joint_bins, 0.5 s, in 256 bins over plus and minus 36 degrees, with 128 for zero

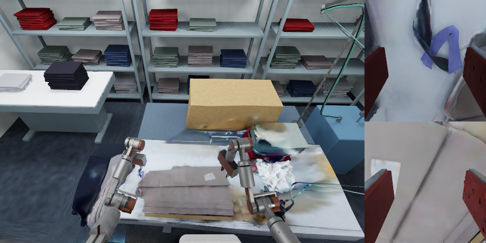R joints 155 -98 -94 -60 1 125 73, 564 -199 161, 0 1 -100, -89 -45 0, 47. L joints -139 -89 110 -56 -16 103 -3, 657 399 72, 0 -1 -100, -24 -97 1, 50. Camera -53 67 1291, 69 1 -72, 0 -100 -1

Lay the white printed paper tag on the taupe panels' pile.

128 128 128 128 128 128 128 143 132 132 126 106 127 144 129 152
